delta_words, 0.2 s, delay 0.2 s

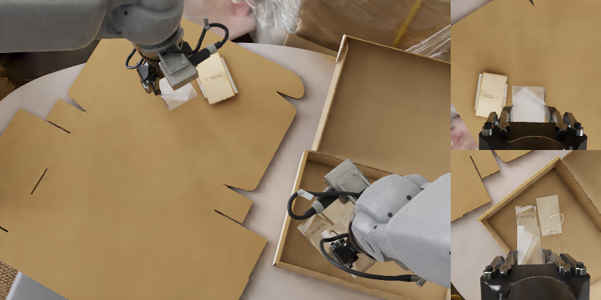R 192 1012 119, 0 100 0, 79 0 62, 36. L -91 1055 405, 4 100 1, -86 3 -51, 50. Camera 1118, 0 96 26, 100 0 0

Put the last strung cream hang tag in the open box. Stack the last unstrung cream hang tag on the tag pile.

R right 60 down 15 away 1 cw 2 tipright 1 close 6 L right 43 down 2 away 18 tipaway 1 cw 4 close 7
